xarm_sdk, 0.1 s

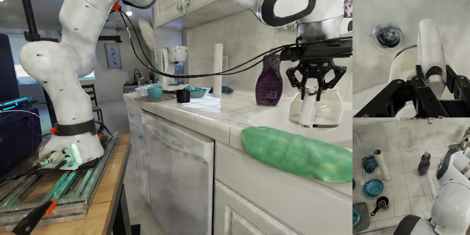R 754 -157 270, 26 18 -95, -59 81 -1, 30. Camera 271 -621 375, 12 95 -28, 99 -14 -4
arm.set_servo_cartesian([754.5, -156.5, 269.9, -179.5, 18.2, -143.7])
arm.set_gripper_position(306)

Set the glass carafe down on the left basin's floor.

arm.set_servo_cartesian([812.4, -139.8, 198.0, -179.9, 20.0, -148.4])
arm.set_gripper_position(1)
